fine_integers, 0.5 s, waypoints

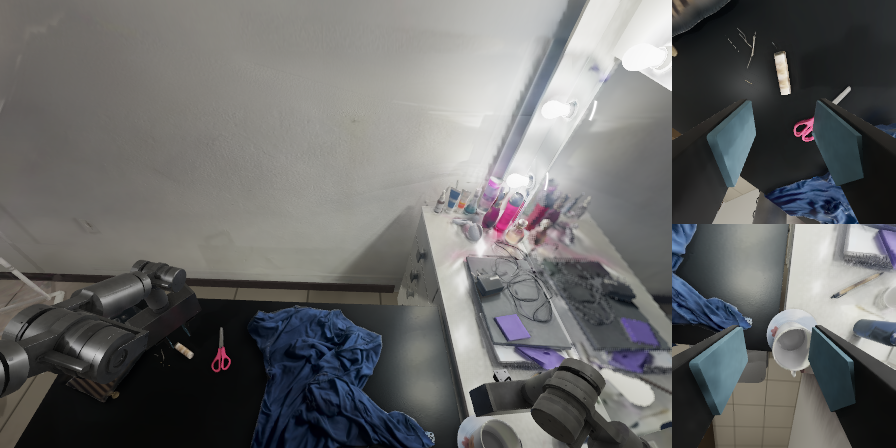R 266 -346 208, 13 0 -99, 7 -100 1, 48. L 467 416 102, -5 6 -100, 75 -65 -7, 44. Base. Camera 78 -1 947, 69 -2 -72, -1 -100 1
26630,-34629,20786,31266,1065,2059,4783,46737,41585,10201,-27919,-12772,322,4445,0,0,0

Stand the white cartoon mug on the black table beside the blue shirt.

23166,-33804,17904,31373,1070,585,4817,46971,42128,6666,-27036,-14285,1954,4421,-8,-1,0
